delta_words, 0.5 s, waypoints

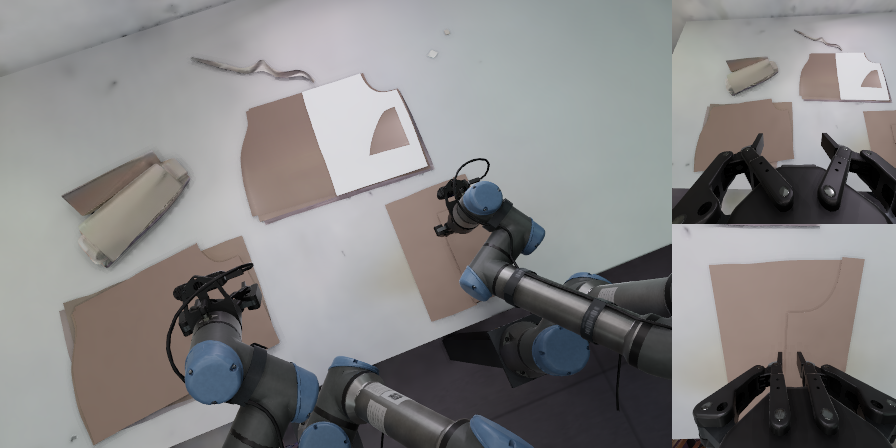R 328 1265 309, 0 100 0, 94 0 34, 24. L -224 904 92, -20 87 44, 93 3 37, 88. Camera 1328, 0 97 25, 100 0 0

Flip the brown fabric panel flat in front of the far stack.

R right 4 down 39 away 1 tipaway 0 close 1
